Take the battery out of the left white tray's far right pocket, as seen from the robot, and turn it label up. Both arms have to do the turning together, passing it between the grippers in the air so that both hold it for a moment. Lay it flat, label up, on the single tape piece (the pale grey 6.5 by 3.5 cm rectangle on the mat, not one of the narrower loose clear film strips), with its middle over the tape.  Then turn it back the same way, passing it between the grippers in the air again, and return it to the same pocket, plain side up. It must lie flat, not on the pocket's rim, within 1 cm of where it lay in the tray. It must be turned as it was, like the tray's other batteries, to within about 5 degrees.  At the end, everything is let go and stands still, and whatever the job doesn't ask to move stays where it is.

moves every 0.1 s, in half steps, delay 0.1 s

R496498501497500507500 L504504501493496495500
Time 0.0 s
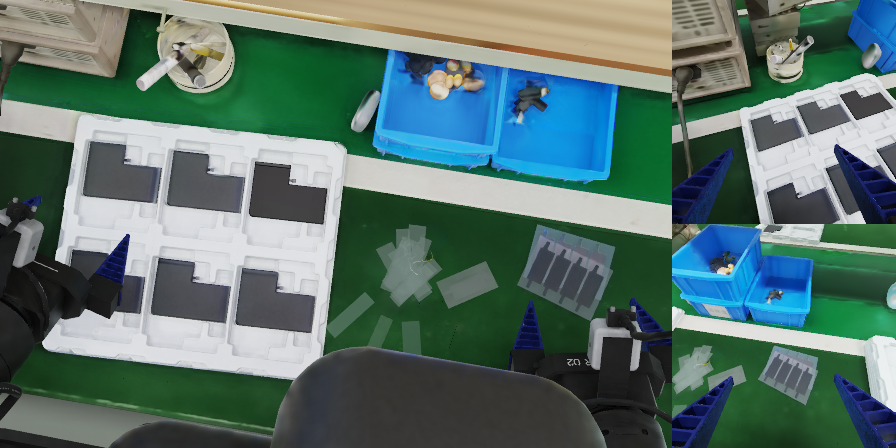C581 R565752269500558582600496503104e566689150 L434754292533557575592498461103e392674189

R494498503492500512500 L509506505488494490500
R491492508489498518500 L520506511483490485500
R488488510486496525500 L524512512477486482500
R488488510484496525500 L527510514476486480494
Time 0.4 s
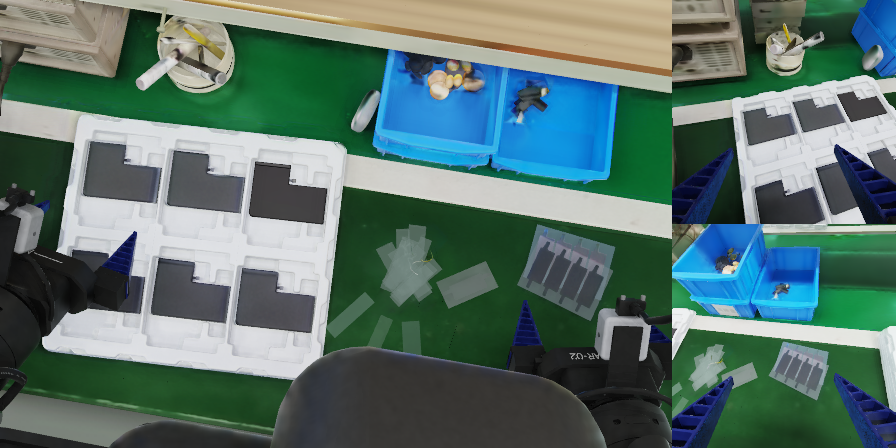C581 R562752270490564576599512503104e574690154 L436757292534564569594483470103e392676192

R488488512484498523500 L525508514476486480494
R488488510484498523500 L527510514477484482494
R488488510484498525500 L527510514477484484500
R488490510484498525500 L529508513479482481500
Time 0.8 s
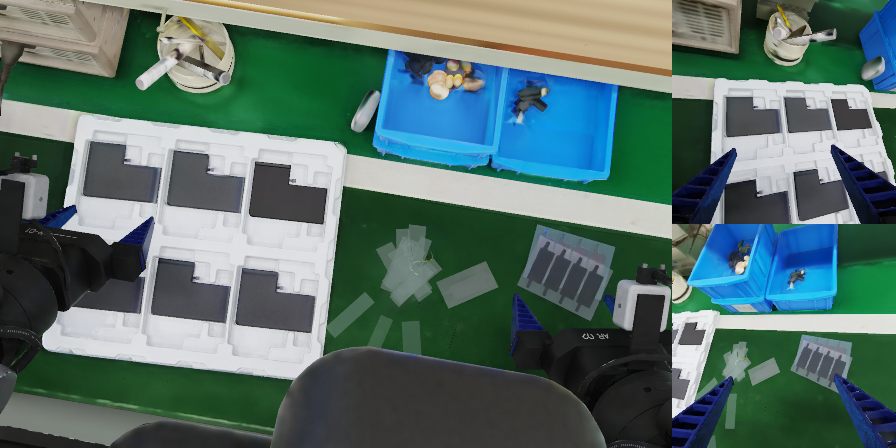C581 R558749271475570567595532502104e587692162 L441760294535571561593466487096e392682198

R487492508484498525500 L527510514479482483500
R489492508484498525500 L526512512477482486500
R489494508484498525500 L527510514477482486500
R489494508484498525500 L529510513477480486493
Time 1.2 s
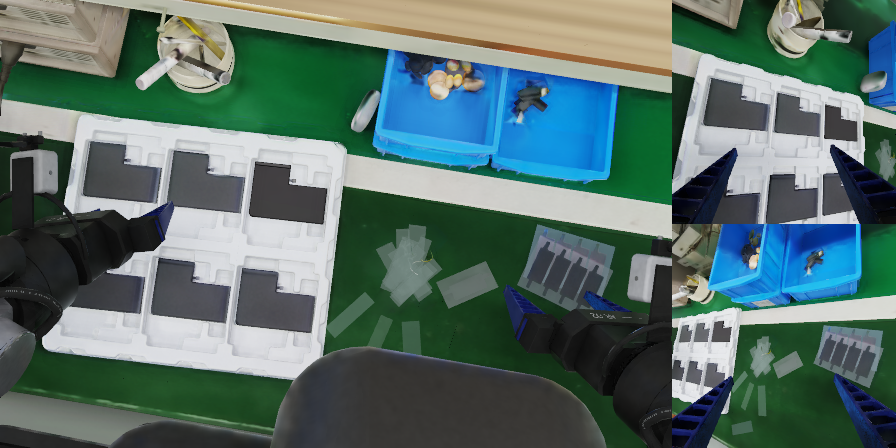C581 R554747272459571557586551498104e597693171 L447762296535577553589454507096e394690203

R487494506482498525500 L528512511478480488493
R487494506482498523500 L528510511480480489494
R487494506484498525500 L528510511480480489500
R485494507484498525500 L530510509478480490500
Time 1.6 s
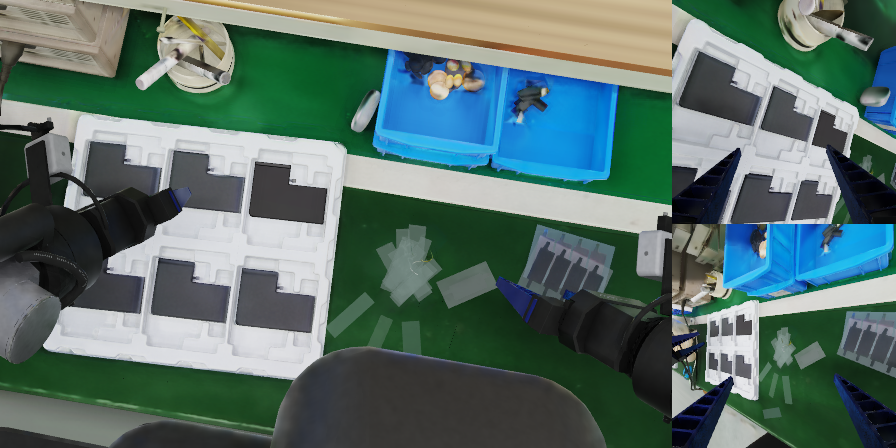C581 R550746273444568547574567492104e602693179 L452765298535582545581450529087e399698210

R487496506482500525500 L528512509478480492500
R483494505482498525500 L528510511479480494500
R482494503482498525500 L530510509479478496500
R480494503482498527500 L530510511481478495493
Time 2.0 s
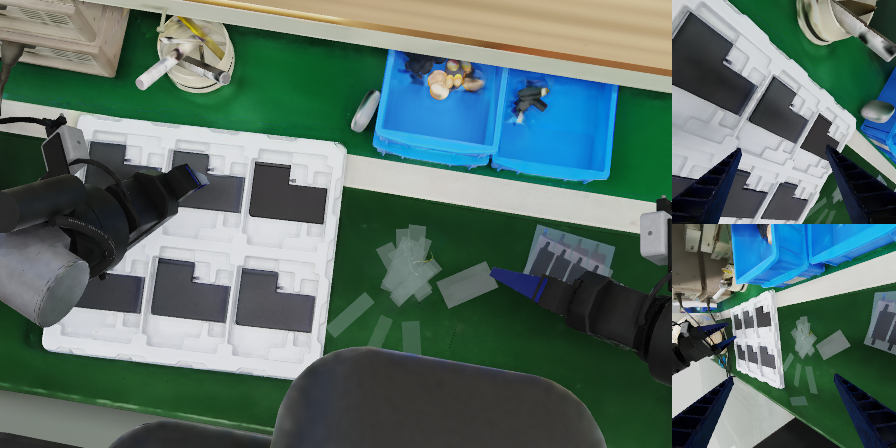C581 R546744274431561538560578484104e604696186 L458767299532588536572453551087e404704218

R478496504482498527500 L532510509481478495493
R478496504482498525500 L530510509480478499494
R478494504482498525500 L532510509480478499500
R478494504482500527500 L532508509482476501500
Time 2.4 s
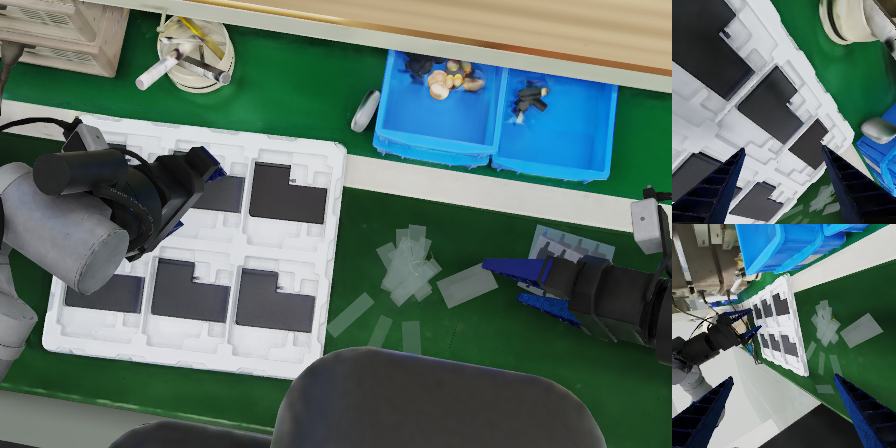C581 R541742274419551529544586474104e603699193 L464770300528592527561461569078e412710226

R478494502482500527500 L532508507482476501500
R478494502482498527500 L534508506482478503500
R476494502482498527500 L530510509483476505500
R476494502482498527500 L534508508483476505500
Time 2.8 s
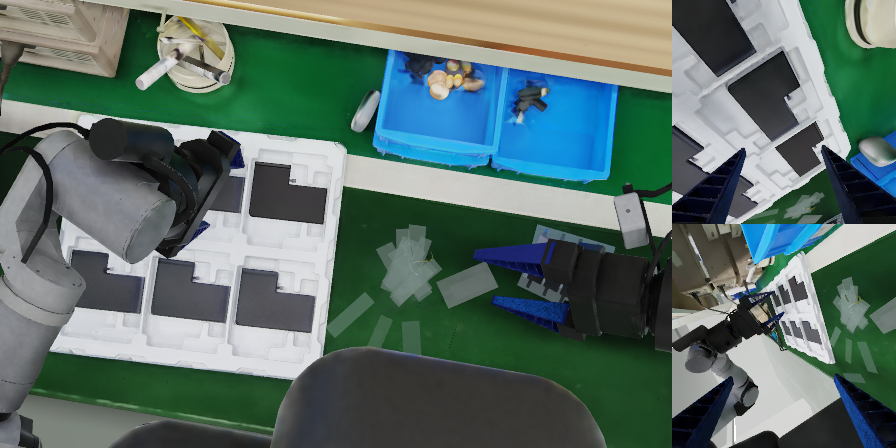C581 R537740274410536523526589463104e600703199 L470772302521596519547473584078e420713235

R476494500482498527500 L534508506483476507500
R474494500482498527500 L534508506483476509500e533498551
R474494500480498528500 L534508506483474509500e528494554
R476494500482498523500 L528508507488478510500
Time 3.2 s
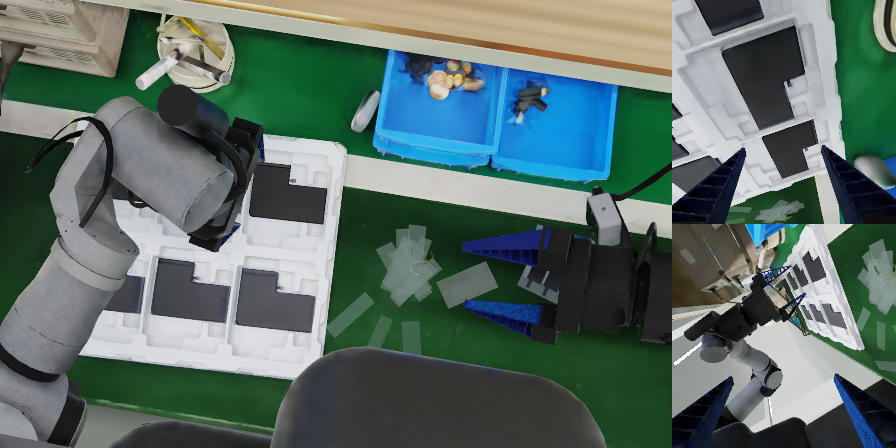C581 R531738274403519518508587451104e596707204 L476774303512599510530487595078e429715244

R480496501485498519500 L525506504490482510500
R484496501489498516500 L521504503491484508500
R492498499493500509500 L511502504496492503500e493486532
R494498499495500509500 L509502503496494503500e483482533
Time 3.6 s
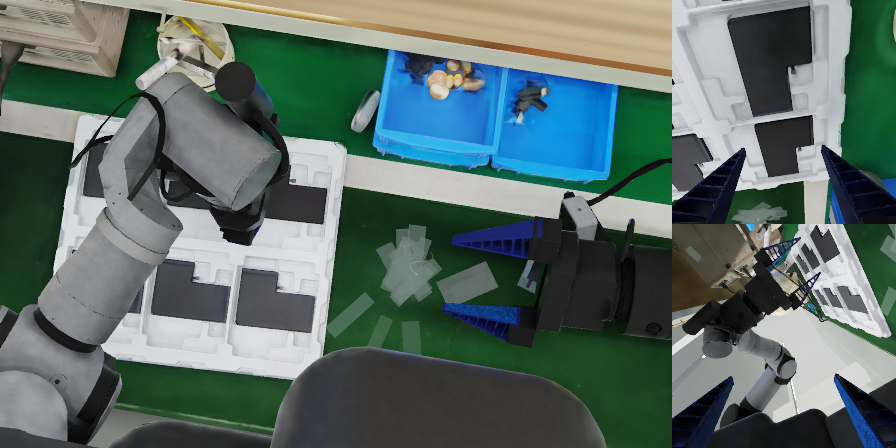C581 R528737275402510516499583444104e593709208 L481775303507600504519494598078e435714250

R492496499495498509500 L505502503497492507500
R490498500495498509500 L513502502495492505500
R490498500493500509500 L511502502495494505500e505486528
R492500499495500507500 L509500503497494505500e495484529
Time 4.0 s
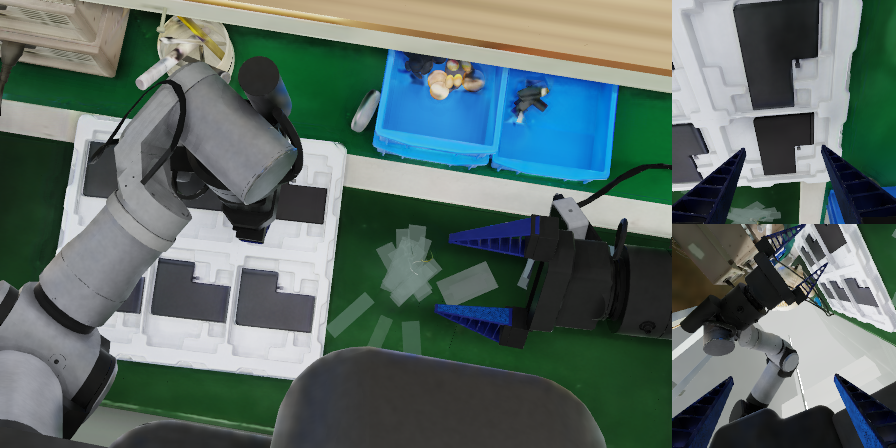C581 R526737275401504515494581441104e591710209 L482776303503600501513499599078e435712255

R494498499495500507500 L505502505499494506500
R494498499495498507500 L507502503499494504500
R496500499 L506500501
Le494492511
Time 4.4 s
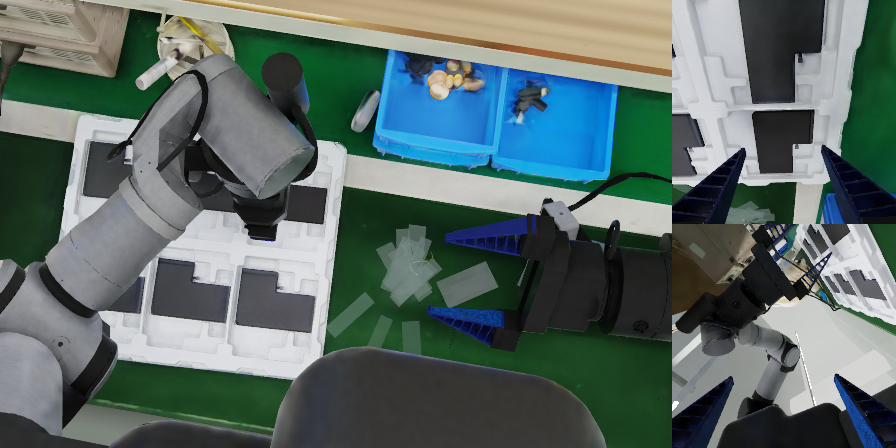C581 R525736274401500515491579439104e589711210 L483776303500600500509500600078e435710258

Le492492510
L499500504
L500500502
hold
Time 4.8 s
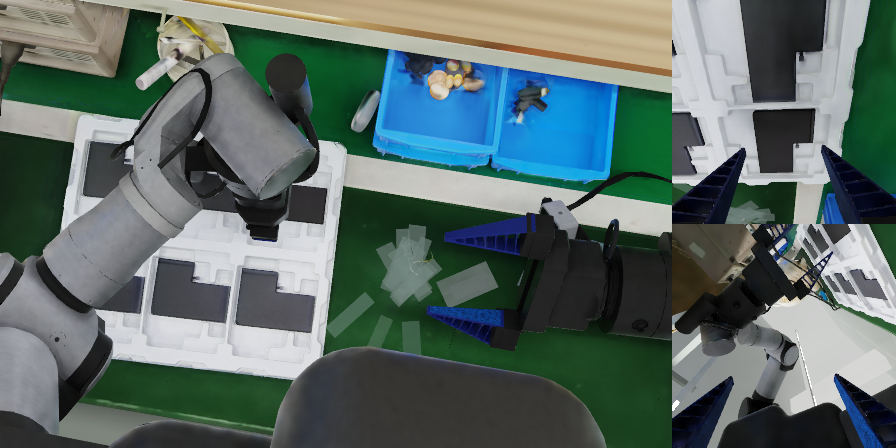C581 R525736274401500514491579439104e589711210 L483776303500600500509500600078e434709259

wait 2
L500504502
L500510500
L500516498500502500500
L500518498e490490510
L497516496e486488515
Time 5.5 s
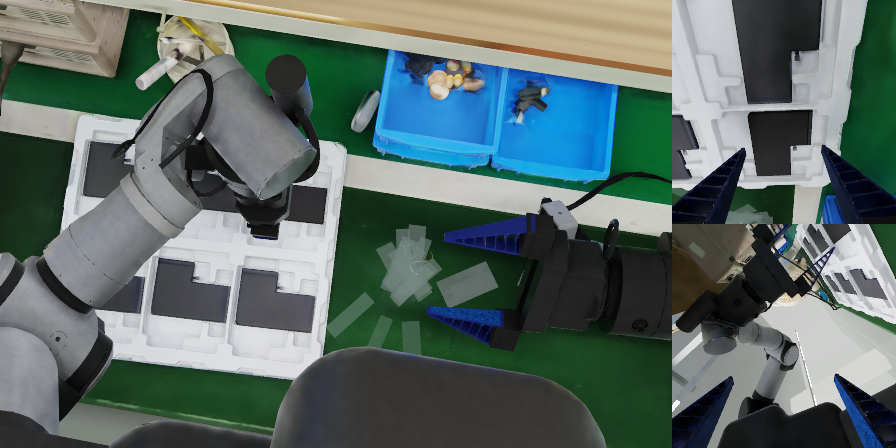C581 R525736274401500514491579439104e589711211 L484778303501600500510500600078e434709260

L494510503
L500510500
L500510500
L500508498
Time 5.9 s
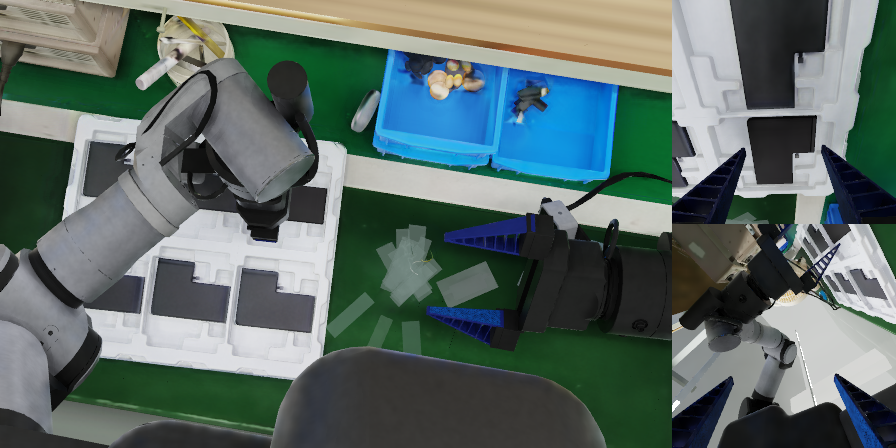C581 R525736274401500514491579439104e589711211 L483780304500600500510500600078e432707261

L500506498e492490512
Le490488514
L496502503
L498500500500502500476
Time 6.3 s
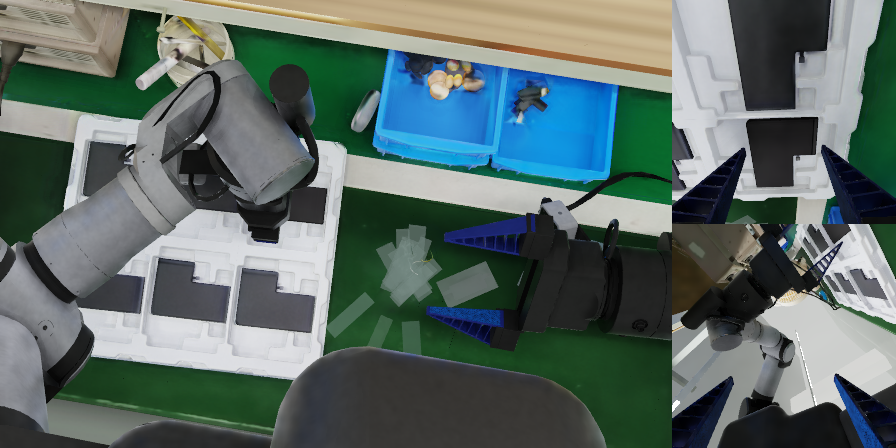C581 R525736274401500514491579439104e589711211 L484781304500600500510500599078e431707262

L498500500500500500476
L498500500500500500487
L500500500500500500489
L500500500500500500489
L500500498500500500489
L500498500
L500496500
hold
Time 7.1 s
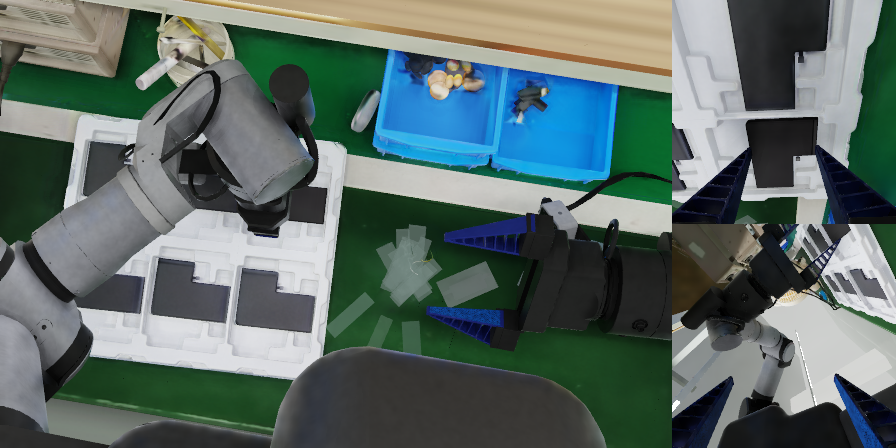C581 R525736274401500514491579439104e589711211 L483781304500600500510500599066e431706262

hold
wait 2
R498500500 L498494500
L496490503
R496500501 L499482504
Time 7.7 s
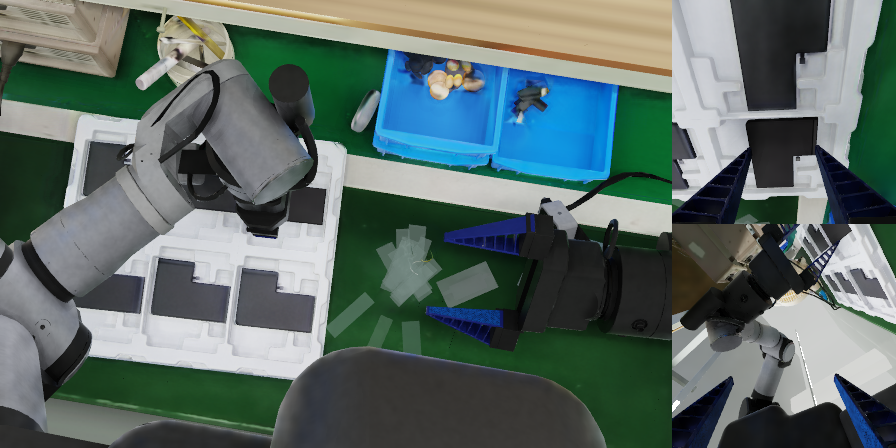C581 R525736274401500514491579439104e589711211 L483780303500600500510500599066e430706262

R494500503 L501476504
R490500504 L504480497499498494490e479486508
R490500504 L503486491498496486490e465488500
R489500504 L504484485498494478490
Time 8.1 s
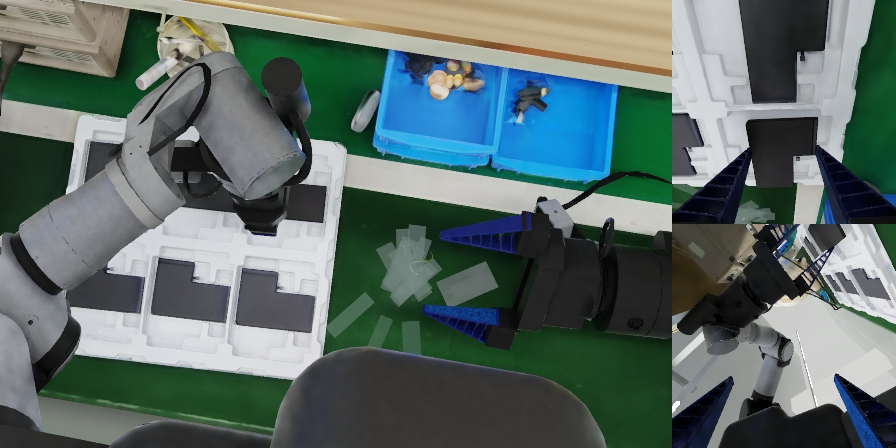C581 R523736275401500514491579439104e589711211 L483776303505600499509500600066e426705262

R487500506 L506482479497492470490
R485500507 L506478477494492466490
R483502507 L506478477492490467490
R483502505 L506476479493490469490
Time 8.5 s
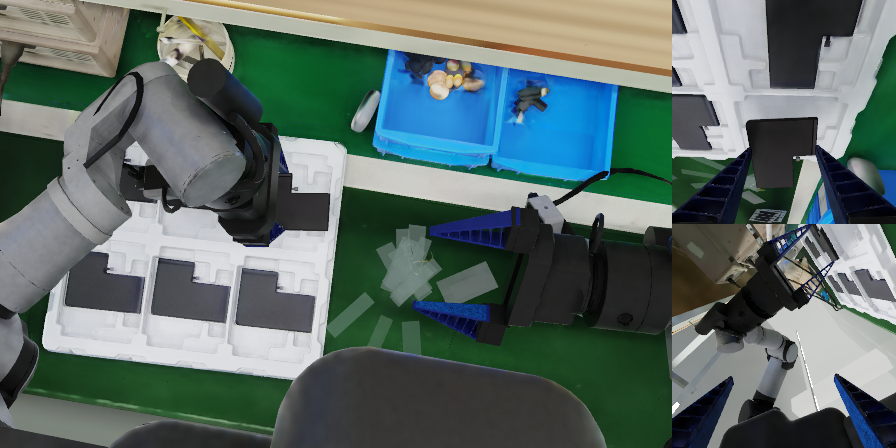C581 R521736276401500514491579439104e587712211 L485771298528596496503503600066e418705255

R485500505 L508476476493492469490
R485500507 L508476478490492467490
R483500507 L508476478488492468490
R483500505 L509476480489492469490
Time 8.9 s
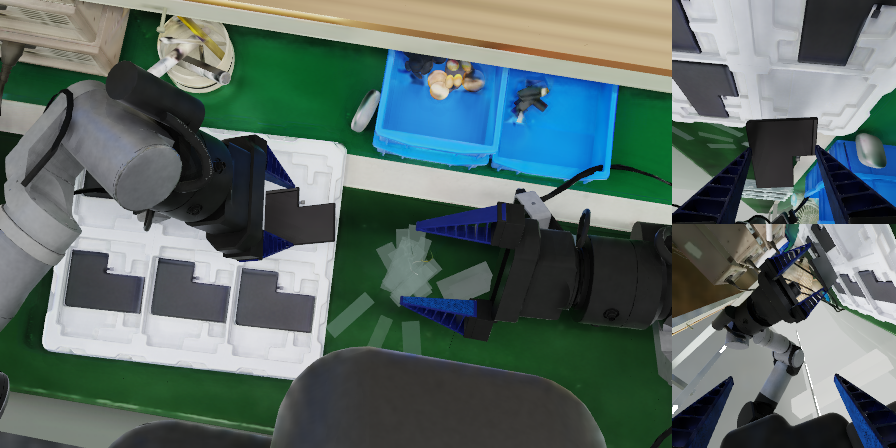C581 R517736277401500514491579439104e586712212 L488765293551586491500510599066e412706247

R485500505 L509474480487492470490
R485500507 L509474482487492470490
R483500507 L511476482487492470490
R483500507 L513476482482492469490
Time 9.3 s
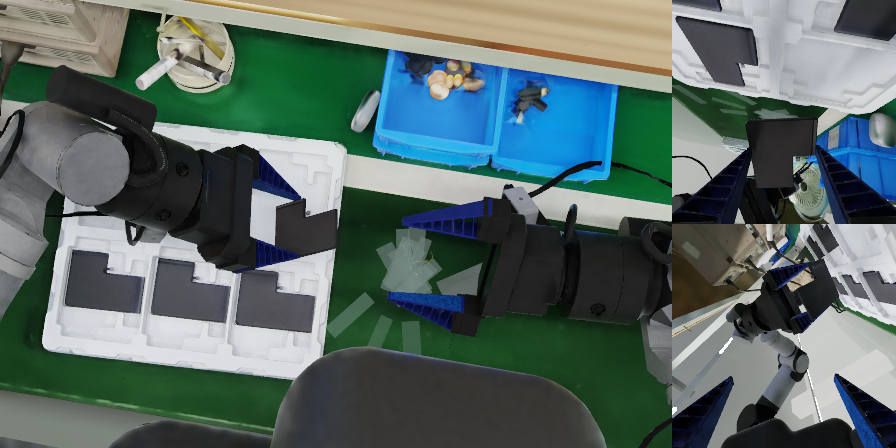C581 R514736278401500514491579439104e584713213 L491759288569571486500520598066e411707241

R485502505 L513474483482492469490
R487502504 L513474483483492471490
R487500504 L515474483480492469490
R489500506 L516474485478492469490
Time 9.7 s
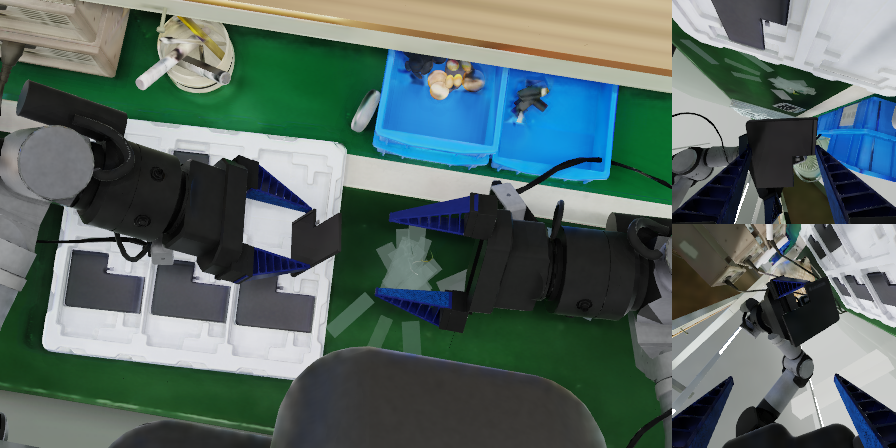C581 R511736279401500514491578439104e583714214 L495753285585550482501532595066e413709237

R489500506 L514476485479492471490
R490500504 L514474487479492471490
R492502503 L516474489476492470490
R494502503 L509486494485496482490
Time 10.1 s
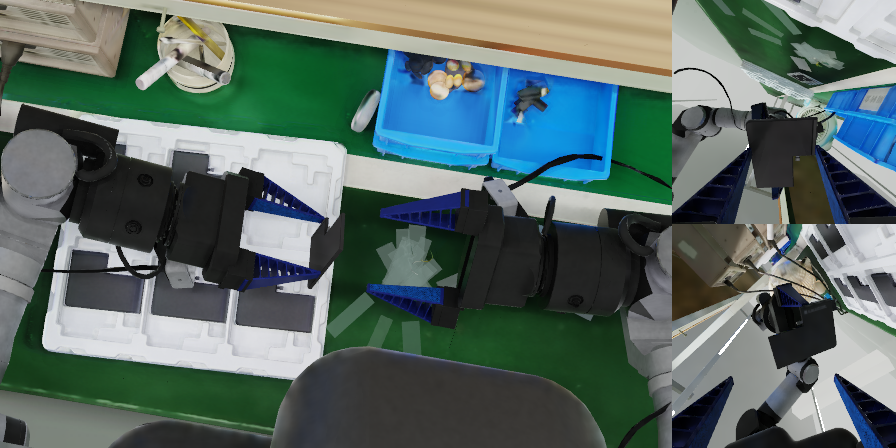C581 R510736280401500514491579439104e582714214 L498746282594527480505546588066e416712235

R496502503 L508490497487496486490
R496502501 L510482496485494482490
R496502501 L511484496485494482490
L506492497492496489490
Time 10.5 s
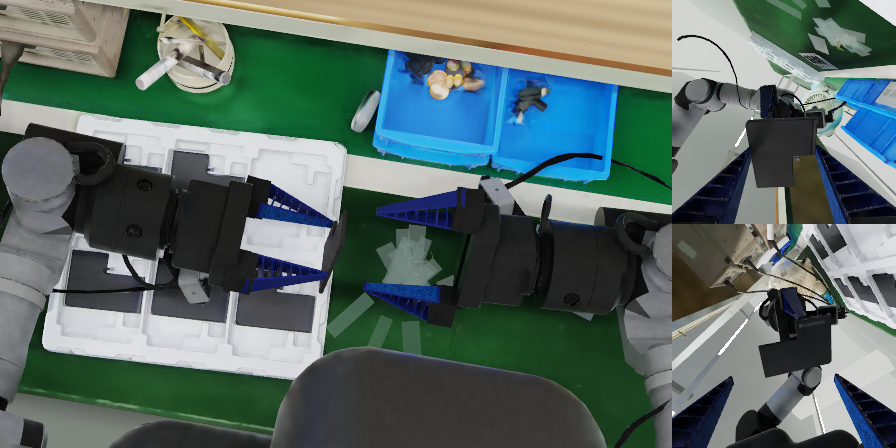C581 R509736280401500514491579439104e582714215 L500743281597514481508554584066e420714234

R498500502 L504494497492496491490
L506492499490496490490
R498502500 L506492499490496492490
R498500500 L506492499492496491490
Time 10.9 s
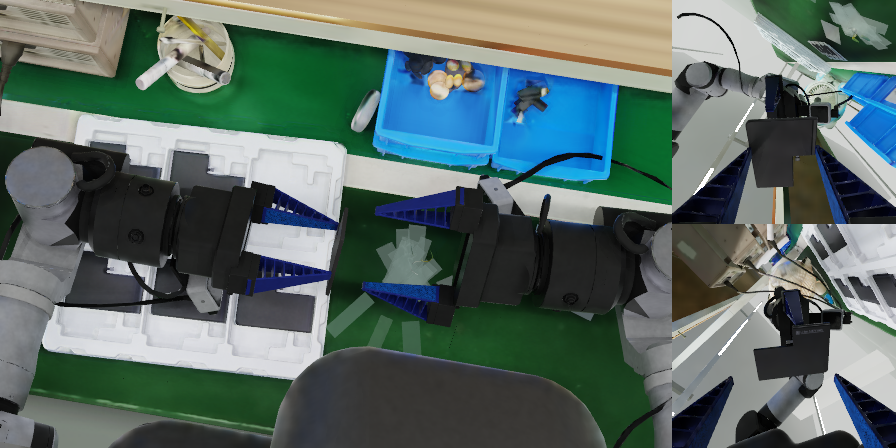C581 R509736281401500514491579439104e582714215 L501742281598507483510558581066e422715233

L504492499492496491490
R498500500 L504494497493498493490
L504494497493498493490
L504498499495498495490
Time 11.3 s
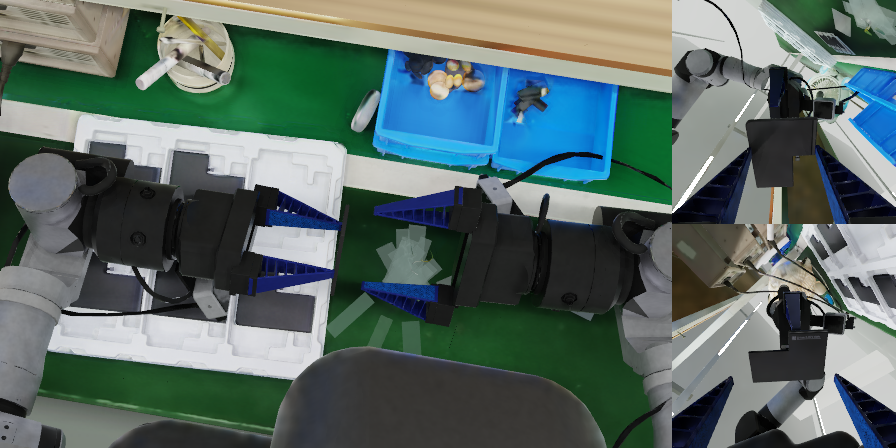C581 R508736281401500514491579439104e582714215 L502740281599501484512561578066e423715232

Le494498501
Le490496502
hold
hold
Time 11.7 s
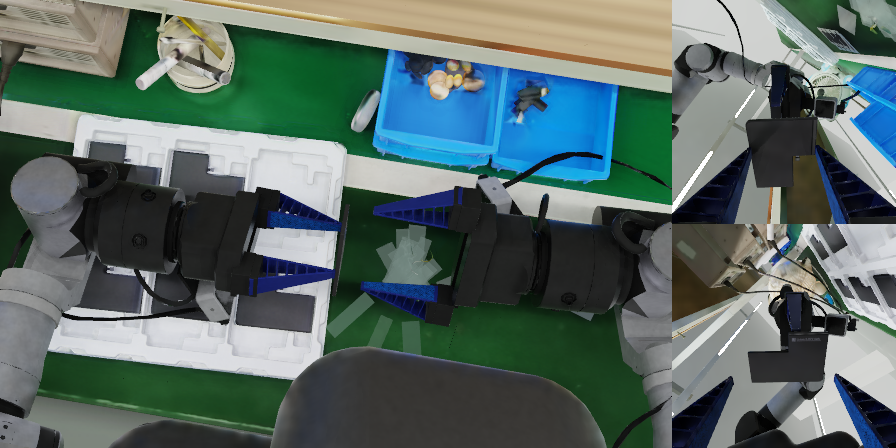C581 R508736281401500514491579439104e582714215 L502740280599500485512562578066e422715232

hold
hold
hold
hold
hold
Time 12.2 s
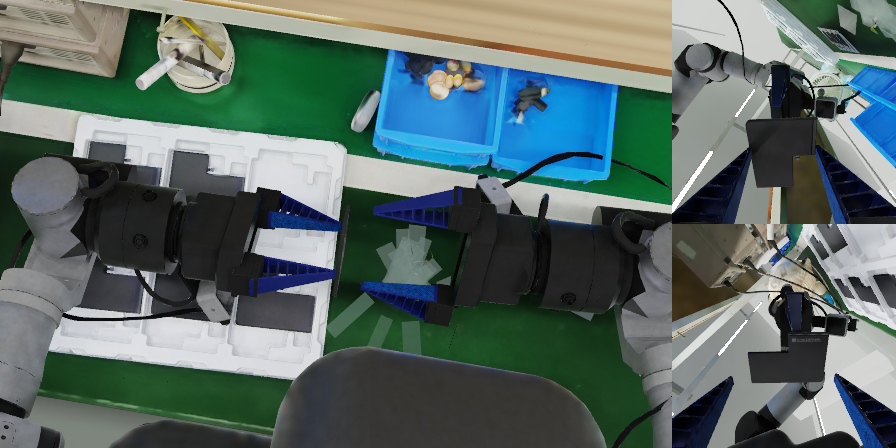C581 R508736281401500514491579439104e581714215 L502740280599500485512562578066e422715232

hold
R494502499
R485502496
R483502497498502500500
R486502498
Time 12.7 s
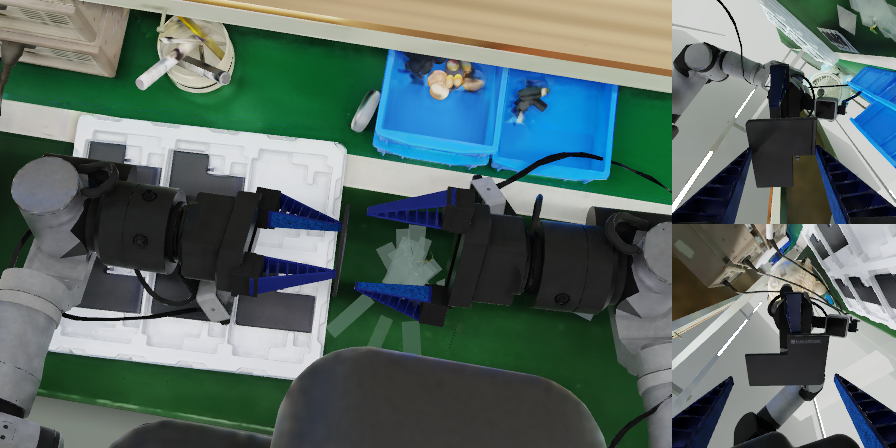C581 R506737280401500515491578439104e580715214 L502740280599500485512562578066e422715232

R487502498
R488500500
R490500500
R490500500
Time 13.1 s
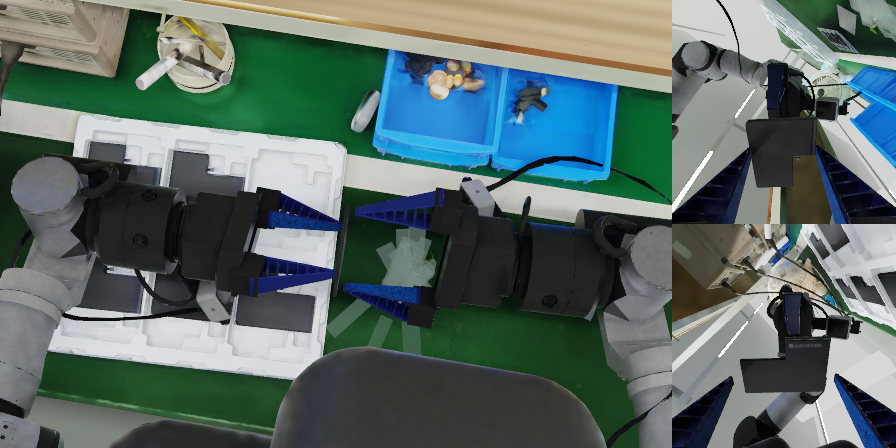C581 R503737280401500515490578438104e579715214 L502740280599500485512562578066e422715232

R488500502
R492500501
R498500500500500498472e510496500
R500500500500500498472e512496500
